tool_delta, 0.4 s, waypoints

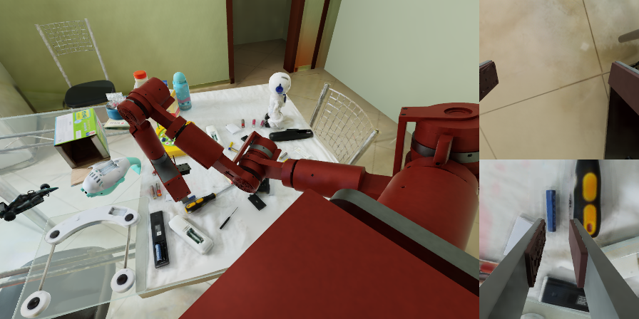R -170 539 396, 12 99 9, 56 0 -83, 20. L -409 994 -265, -17 97 17, 71 0 70, 94. Base. Head -46 45. Camera 585, -1 70 71, 100 1 0

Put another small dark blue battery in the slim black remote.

R497494505501499496498 L500500500 B500500500
